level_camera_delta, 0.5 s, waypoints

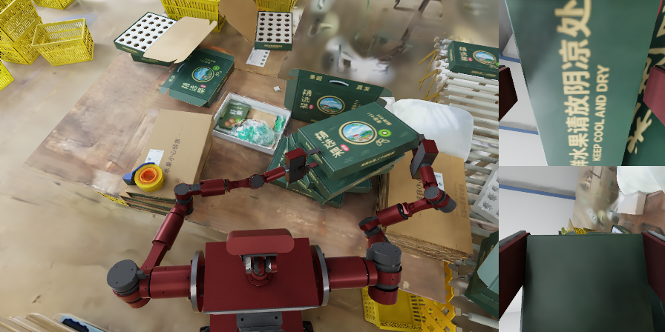R 735 953 670, 23 22 95, 10 96 -25, 66. L 291 990 619, 91 0 41, 9 98 -20, 82. Camera 1389, 0 86 50, 100 0 0

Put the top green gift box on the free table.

R500500500501501500458 L513501505501500500442
